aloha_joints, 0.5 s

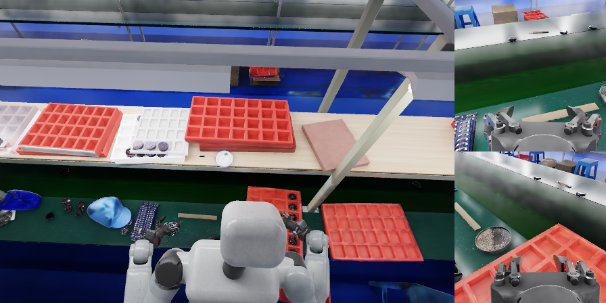R joints 84 -68 -120 123 1 -25 -64, 347 -230 157, 57 58 -58, 72 -69 2, 54. L joints 118 -68 -71 -135 -24 34 32, 288 328 200, 75 -24 -61, -29 -96 2, 89. Camera -129 22 1470, 57 2 -82, 4 -100 1
[2.051, -1.186, -1.247, -2.364, -0.410, 0.587, 0.565, 1.00, 1.458, -1.195, -2.088, 2.147, 0.021, -0.429, -1.125, 0.61]

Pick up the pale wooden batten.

[2.051, -1.186, -1.247, -2.364, -0.410, 0.587, 0.565, 1.00, 1.716, -1.159, -2.544, 2.029, -0.131, -0.408, -1.101, 0.60]
